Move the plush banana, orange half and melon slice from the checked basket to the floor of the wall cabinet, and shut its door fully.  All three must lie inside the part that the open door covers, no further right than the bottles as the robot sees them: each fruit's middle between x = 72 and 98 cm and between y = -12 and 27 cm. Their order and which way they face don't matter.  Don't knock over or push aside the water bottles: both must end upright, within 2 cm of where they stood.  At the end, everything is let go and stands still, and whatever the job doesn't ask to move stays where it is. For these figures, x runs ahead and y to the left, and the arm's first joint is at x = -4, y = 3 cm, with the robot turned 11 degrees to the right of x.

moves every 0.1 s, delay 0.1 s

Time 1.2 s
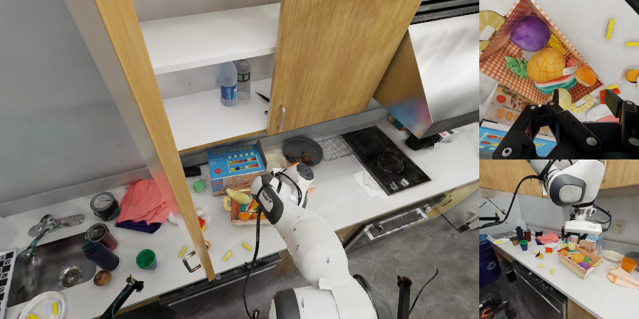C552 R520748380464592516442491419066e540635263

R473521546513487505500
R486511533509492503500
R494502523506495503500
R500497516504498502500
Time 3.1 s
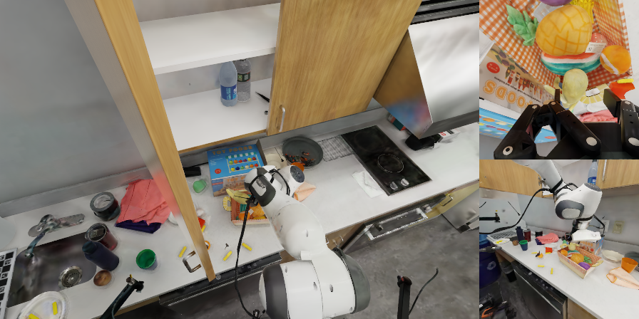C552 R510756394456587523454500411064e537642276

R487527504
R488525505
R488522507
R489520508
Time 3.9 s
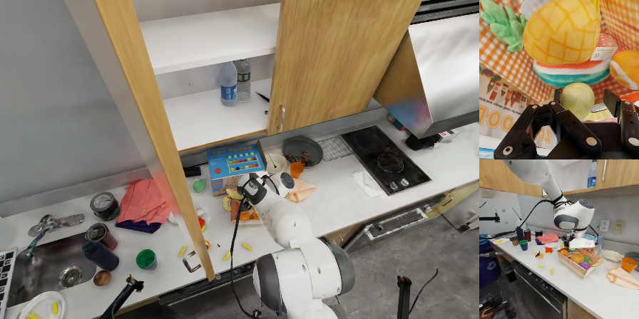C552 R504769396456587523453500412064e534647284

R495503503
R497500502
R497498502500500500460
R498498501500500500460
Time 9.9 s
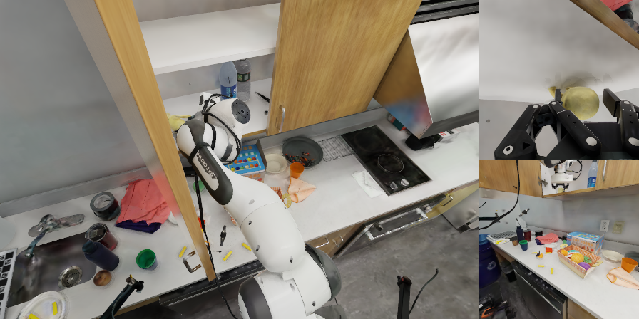C552 R442664414435561544443499418064e525643275

R503501500
R503501500
R503500500
hold
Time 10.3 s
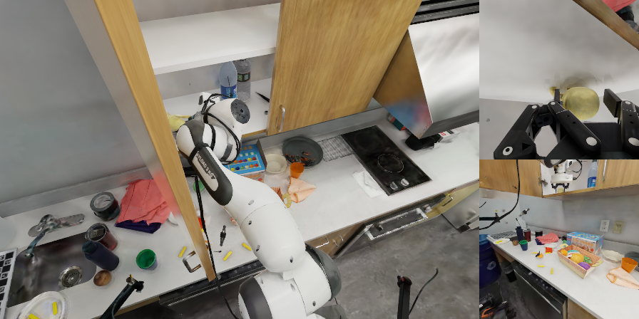C552 R442664414435562545443500418065e525643275

hold
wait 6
R511495491
R523489483
R543480469499501500500
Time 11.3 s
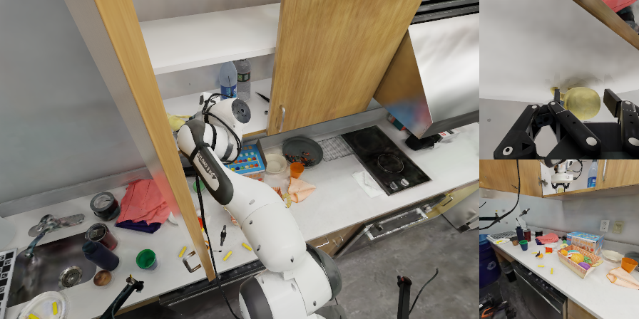C552 R443664414435562545443500418065e526642274

R559472454
R570468443498502500500
R575468435497502501500
R577481432496505500500
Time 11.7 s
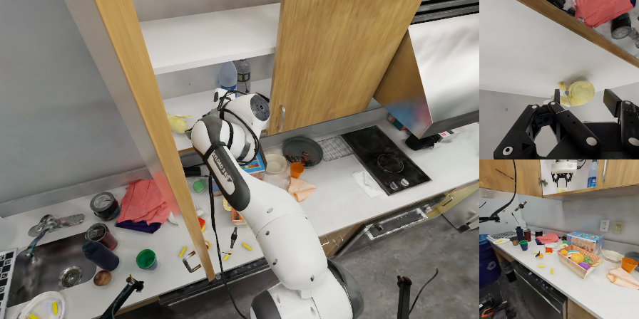C552 R459655407437563546442501419065e532636264

R576494431495506500500
R569524436493510499500
R561548441491513498500
R547573452489516496500
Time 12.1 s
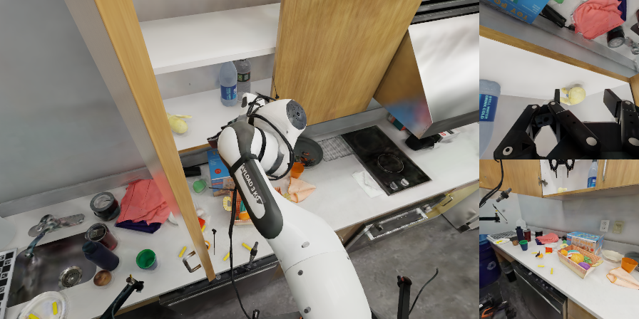C552 R480652391442567547437499422065e540630246

R537586462489519495500
R527592472490521495506
R522593477491522495506
R521592480491522495506
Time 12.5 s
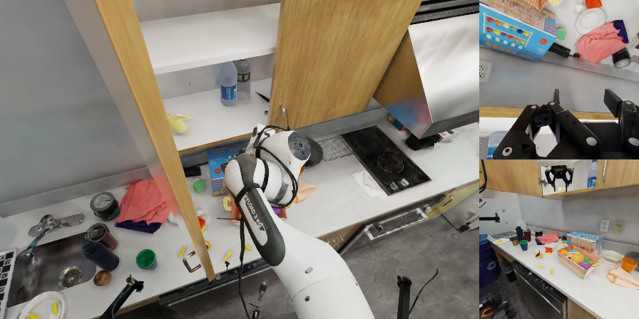C552 R490676381453576546426494433069e542629234

R522590482491522495500
R522588483491522495500
R522586486492522494500
R520587490492522494500
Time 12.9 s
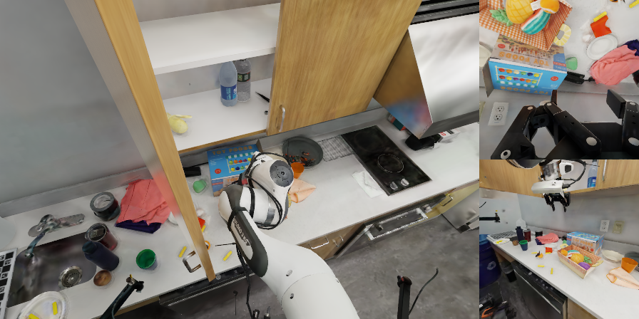C552 R495704375467584544414493449072e540629234

R519588493492522494500
R517590498491523495500
R515590501491523495500
R512584506492522496500
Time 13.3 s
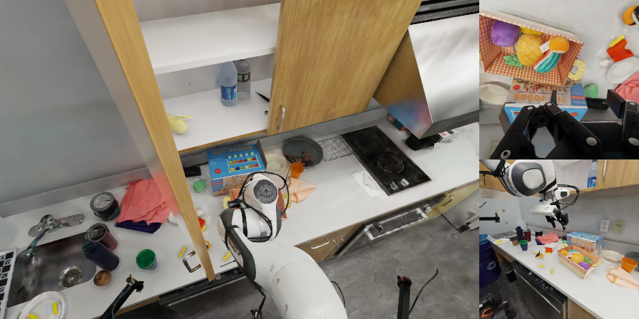C552 R501731371483591539406497467072e538629241

R509578508493520497500
R505561510495516499500
R503546511497513500500
R499525512499509501500
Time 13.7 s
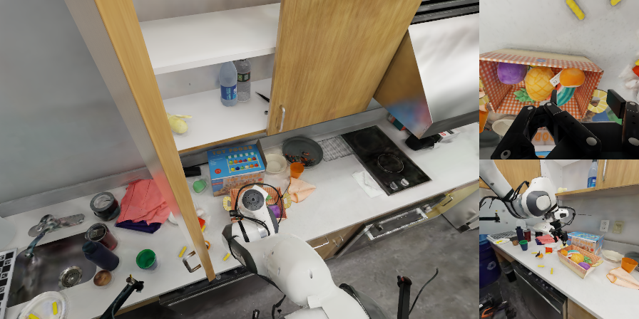C552 R505754370496595532401501483072e537632254

R498510512501506502500
R498501511502505502500
R499498510502504502500
R500498508502503502500
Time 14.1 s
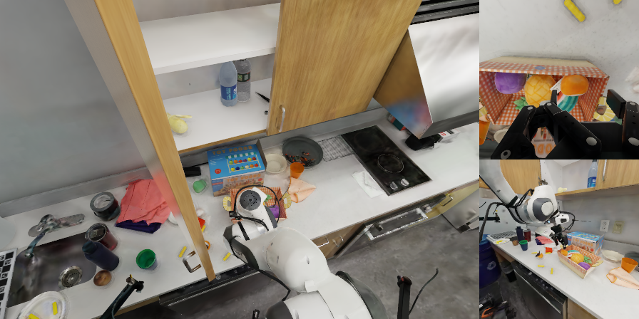C552 R504758371497595531401501487072e537634260

R500499507502503502500
R499500506502502501500
R499501504
R498501502
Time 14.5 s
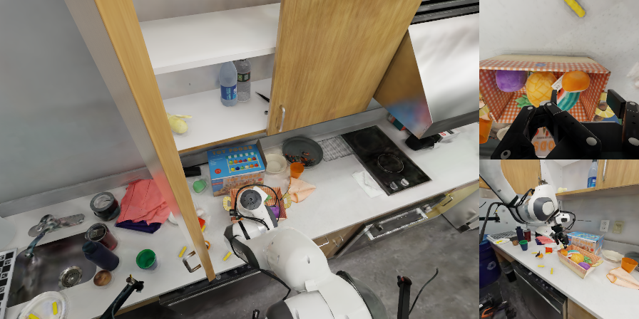C552 R505758373497595532401500490072e538634260

R498501501
R498500500
R498499499
hold
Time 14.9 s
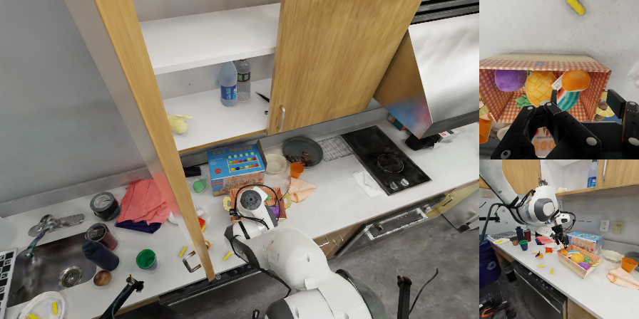C552 R505758373497595532400500490072e538634261

hold
hold
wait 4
R501507505
R501515510
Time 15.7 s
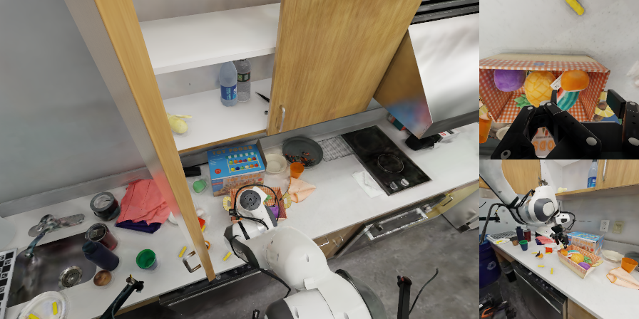C552 R504758373497594533401500490072e537634261

R500526513
R498535515
R497539513
R496538512
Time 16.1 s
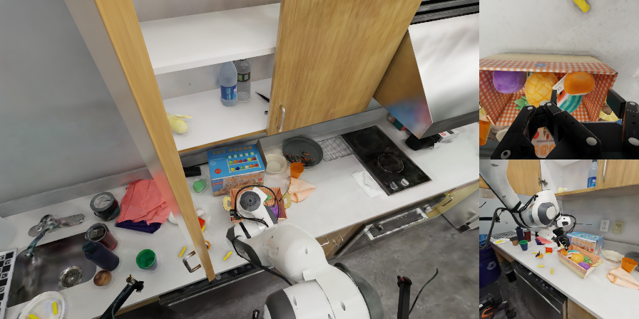C552 R505764375498594533401501490072e538636266

R496533510
R496527510
R497520508
R497515507
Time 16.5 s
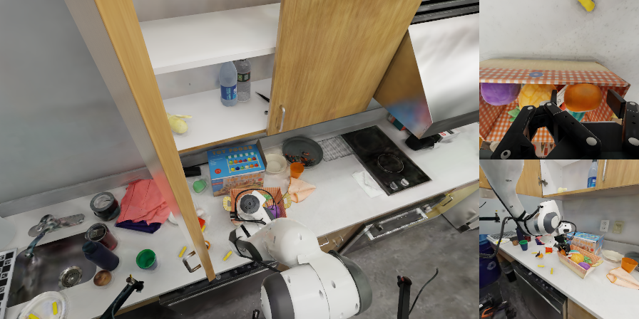C552 R505773377497595532401501490072e537640273

R498508506
R498504505
R498502504500500501460
R498501503500500501460
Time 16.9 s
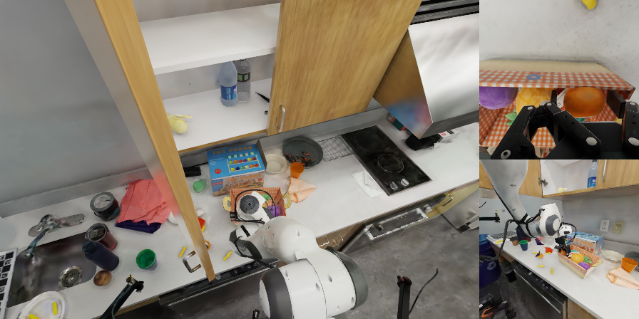C552 R505775378497595532401501490071e537641276

R499502502500500501460
R499502502500500501460
R499502501500500501460
R499501501500500500460
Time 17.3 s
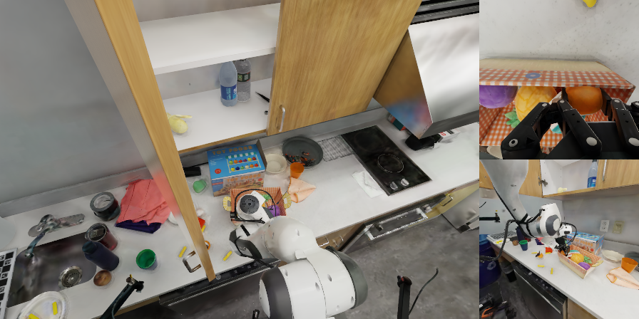C552 R504775378497594533401500490046e537641276

R500501500499500500460
R500500500500500500460
hold
hold
hold
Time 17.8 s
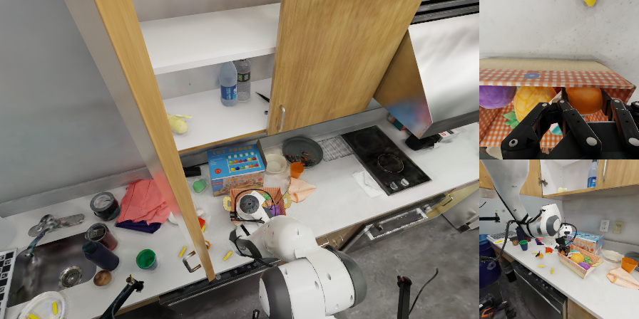C552 R504776379497594533401500490046e537642276

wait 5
R500488499
R501477498
R501451496
R504429493
R507410491501499499490
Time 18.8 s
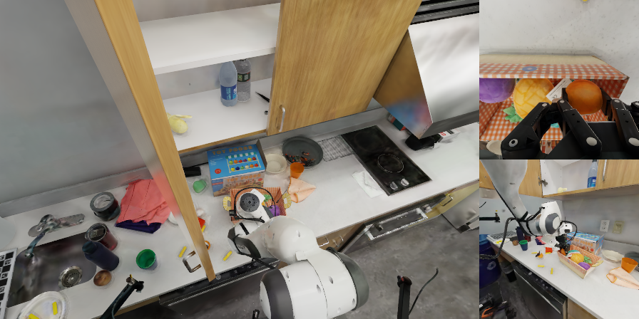C552 R503770380495594534400498490046e537640273

R508400489502498498490
R509398489506496499490
R508400490509494499490
R508403492512493500490
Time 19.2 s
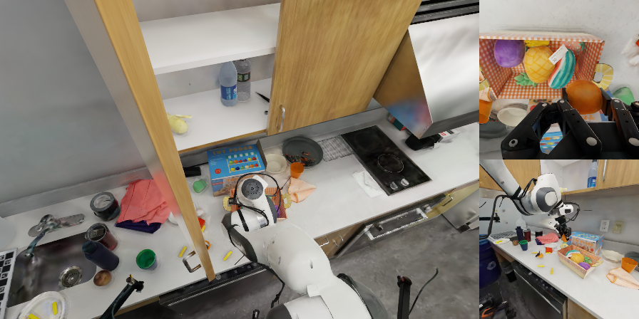C552 R503742382494592539401498489046e537633257

R509406492513493501490
R509408493513493501490
R508409495512494500490
R505409497510494500490
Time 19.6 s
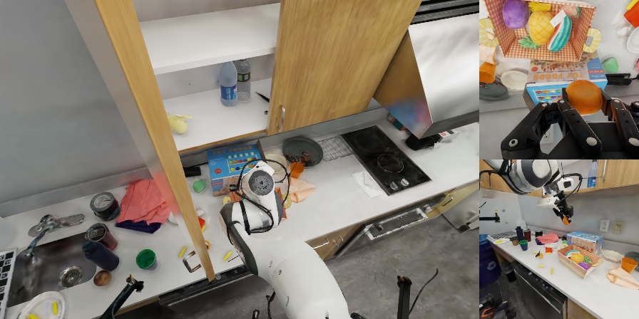C552 R504713384489584552402498483046e538629241

R501408500509494501490
R499408503508494501490
R498408506507494501490
R496410511505495501490
